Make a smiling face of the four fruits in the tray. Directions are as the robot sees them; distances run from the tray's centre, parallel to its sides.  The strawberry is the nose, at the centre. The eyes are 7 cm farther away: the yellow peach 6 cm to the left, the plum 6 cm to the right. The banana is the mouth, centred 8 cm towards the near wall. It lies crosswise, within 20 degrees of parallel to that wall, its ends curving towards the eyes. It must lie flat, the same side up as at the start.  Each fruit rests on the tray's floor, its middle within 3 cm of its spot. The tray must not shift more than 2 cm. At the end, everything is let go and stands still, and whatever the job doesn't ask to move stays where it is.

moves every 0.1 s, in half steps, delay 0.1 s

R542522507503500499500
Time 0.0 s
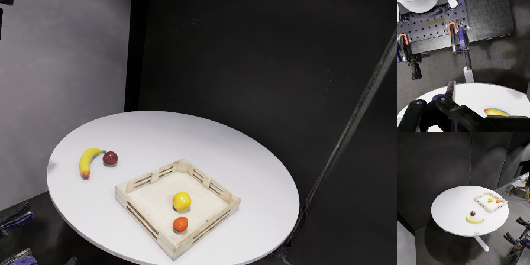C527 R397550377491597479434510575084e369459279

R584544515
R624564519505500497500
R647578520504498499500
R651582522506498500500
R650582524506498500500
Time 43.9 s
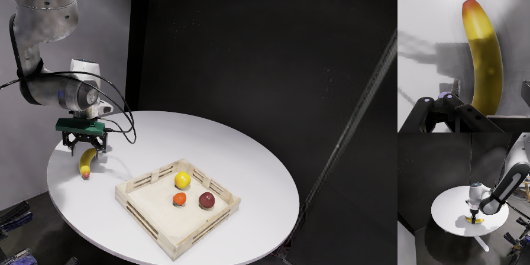C527 R423643437500600499401500489073e416492360

R499520504
R499514504
R499508504
R499504504
hold
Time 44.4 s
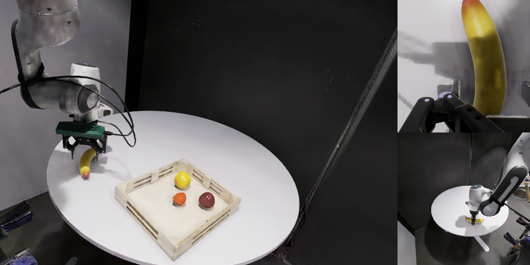C527 R423646437500600499401500489073e416494361

hold
hold
hold
hold
hold
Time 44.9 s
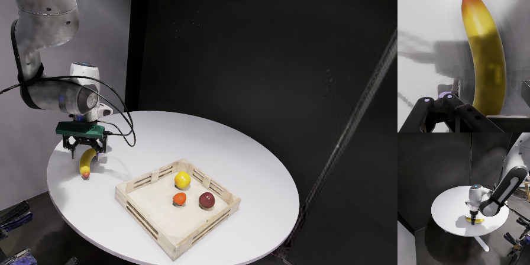C527 R423646438500600500401500489073e416494362

hold
R501500498500500500460
R501500498500500500460
R501500498499500502460
R501500498499500502460
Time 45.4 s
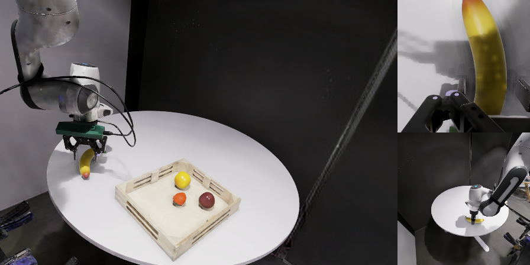C527 R423646438500600500401500489052e416494362

R498500499499500502460
R500498500499500502460
R500498500499500502464
R499500497499500502467
R499500497499500502468
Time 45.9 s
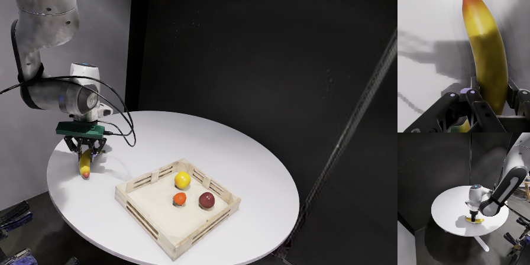C527 R423646438500600500401500489032e416494362

R499500497499500502468
hold
hold
hold
R496500499
R496454499
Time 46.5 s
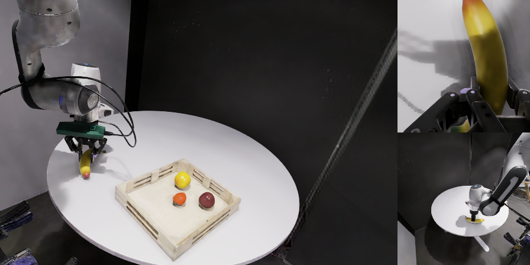C527 R424646438500600500401500490032e416492360

R496406499
R512366489500490500490
R530338474501480498490
R550360449499476497490
R563394430499476497490
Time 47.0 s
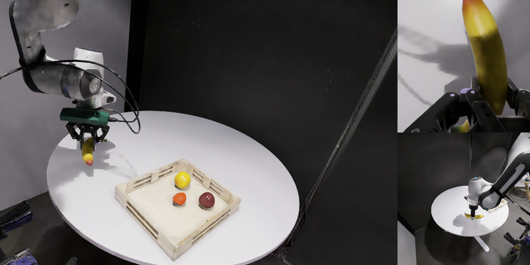C527 R427629439499600501402499482032e417485354

R568428421498478499490
R546458437498484499490
R545472439498486499490
R548478442498484499490
R558478439500480500490
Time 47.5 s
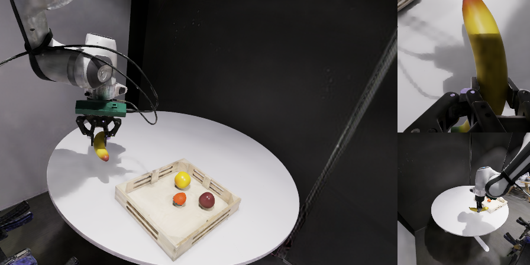C527 R439621429500600499404500471032e420477344

R548478450500484500490
R554478450502484501490
R557480449503484499490
R563482443503482499490
R548482455503486499490
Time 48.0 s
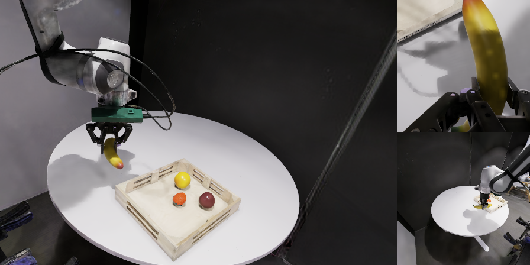C527 R451621419499600498408499460032e423476339

R552482456503484499490
R555482455504482499490
R565482450504480499490
R551482460505486497490
R554482457505484497490
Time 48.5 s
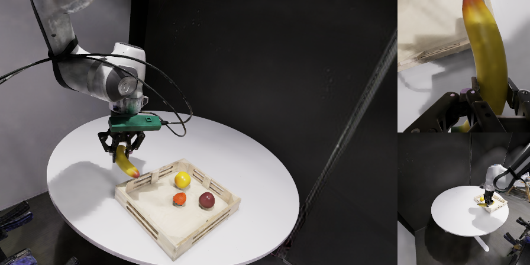C527 R463621410499600498413498451032e427475335

R556482457505482497490
R564482451503480497490
R550482462503484497490
R555484459503484497490
R560484458503482497490
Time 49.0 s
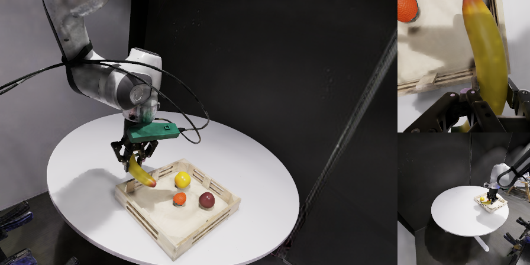C527 R474621402498600498418498442032e431475330

R570484453503480497490
R556484464503484497490
R560494463503484497490
R564502466503482497490
R573512463503480497490
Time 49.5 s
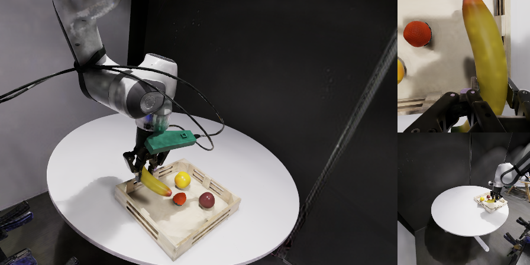C527 R484621393498600499425498434032e435476326

R561512474503484497490
R555536480503482497490
R549558484501480496490
R546572488501478496490
R540564494502484494490
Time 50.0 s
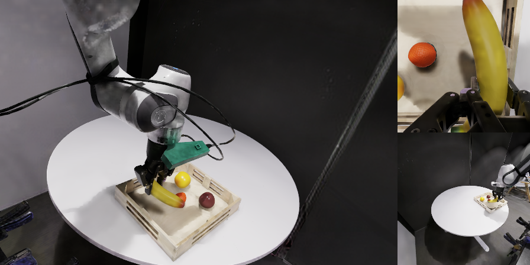C527 R492627386498600499433497426032e440479324

R534560500504490495490
R527552507504494495490
R522546509502496494490
R520540509502496494490
R520534509500496494490
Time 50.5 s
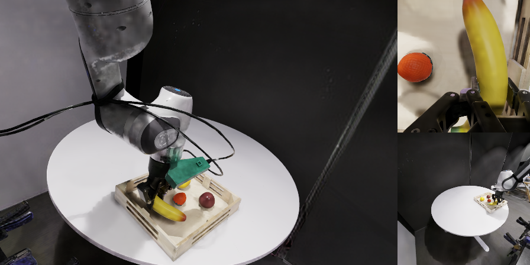C527 R494637385497600500435498424032e446486325

R518528508500498494490
R518524508500498494490
R518522508501498492490
R518522508501498492490
R519522506501498492490
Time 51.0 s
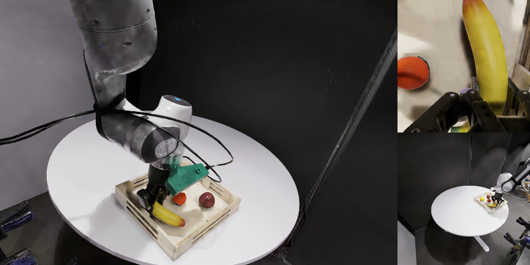C527 R494642385497600500436498423032e448489326

R516516507500500494490
R516510507500500494490
R518504508500500494490
R517500506501500492490
R517500506501500492490
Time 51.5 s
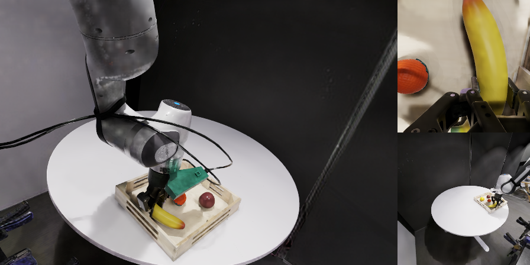C527 R494644386497600500436498423032e449491327

R515500505500500494490
R511500504
R507500504
R505500504
hold
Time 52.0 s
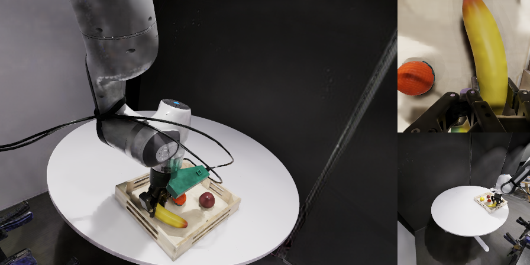C527 R496644386499600500437500423032e449491328

hold
hold
hold
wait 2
R498500499500500500519
R498500499500500500519
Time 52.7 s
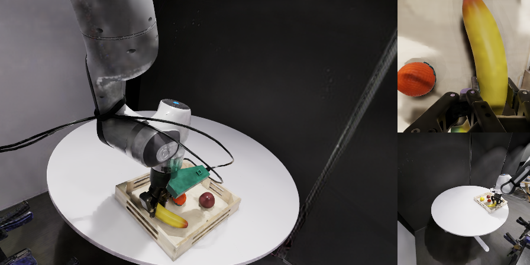C527 R496644386499600500436500423032e449491328

R498500499500500500519
R498498499500500500512
R498450499
R498402499
R499354497
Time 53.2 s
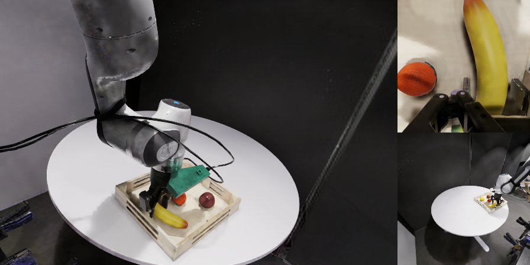C527 R497641387501600501436501423051e447489327

R490322491
R481358481
R472358476496496505500
R466360474496496505500
R467394479498496508500
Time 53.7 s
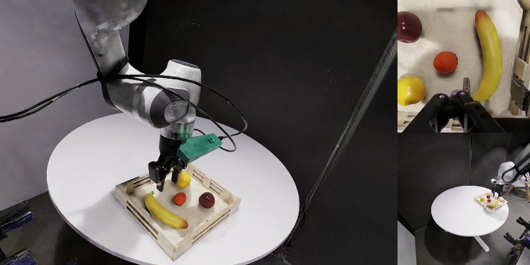C527 R500616389502600500435502424051e438477322

R469428479498496506500
R469464479498496506500
R470488482499496508500
R471496484499496508500
R475494486499498508500
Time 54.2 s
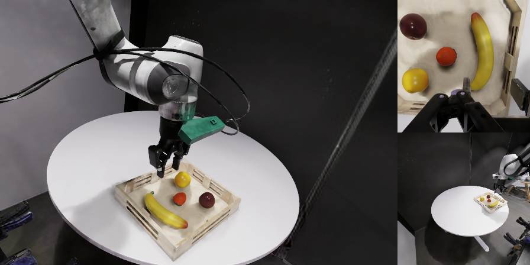C527 R499608388502600500436501424051e433471319

R482490490500498506500
R487488494
R495490496
R496494499
hold
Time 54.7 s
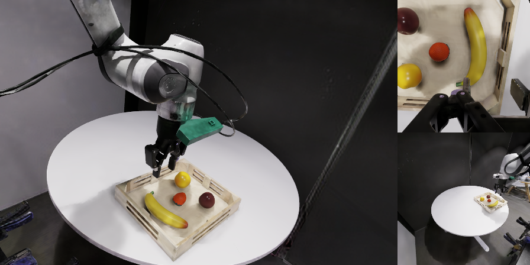C527 R496607386499600500436499423051e432471318

hold
hold
R504502501
R504502501
R504502501
R504502501
R504502501
R503502503
R503502503
R503502503
R503502503
R503502503
R503502503
R503502503
R503502503
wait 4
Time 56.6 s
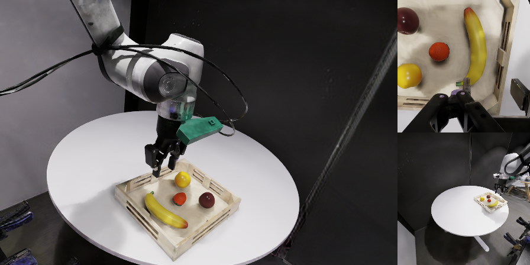C527 R496607386499600500436499423051e432470318

done
